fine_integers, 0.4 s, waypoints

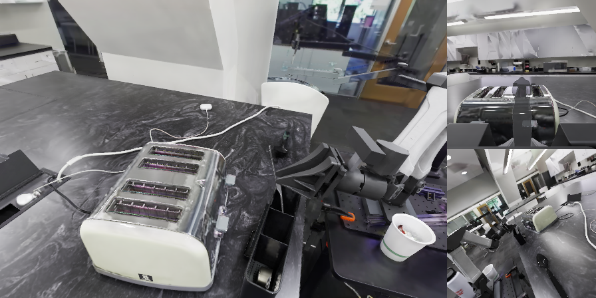R 368 250 171, 96 17 21, 18 -98 -3, 20. Camera 393 621 496, 23 -78 -59, -95 -30 3
36812,25030,17069,-18735,-1390,-23117,1967

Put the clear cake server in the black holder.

36342,24628,15710,-19202,-1698,-23071,1317
